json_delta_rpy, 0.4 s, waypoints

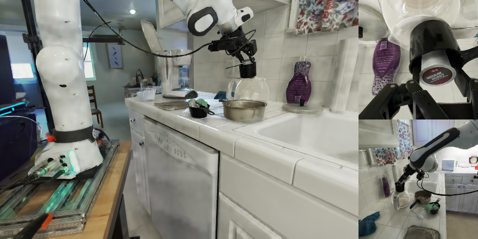R 692 188 221, 62 32 -71, -45 89 1, 47. Camera 270 -621 197, 12 95 -27, 99 -14 -3

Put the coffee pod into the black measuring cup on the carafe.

{"arm": {"position": {"x": -2.2, "y": -0.5, "z": -1.1}, "rotation": {"roll": -0.3, "pitch": -0.1, "yaw": -0.4}, "grip": 0.10}}
